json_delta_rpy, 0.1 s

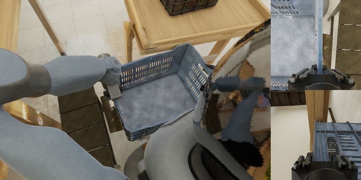R 299 -479 291, 91 42 -1, -3 3 -100, 41. L 397 73 277, 3 2 -100, 17 98 2, 10. Camera 69 142 1042, 38 -23 -90, -51 -86 0

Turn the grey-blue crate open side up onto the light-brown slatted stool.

{"right": {"position": {"x": -0.2, "y": 0.0, "z": -0.4}, "rotation": {"roll": 0.0, "pitch": 0.0, "yaw": 0.3}, "grip": 0.20}, "left": {"position": {"x": 0.4, "y": 0.1, "z": -0.1}, "grip": 0.00}}
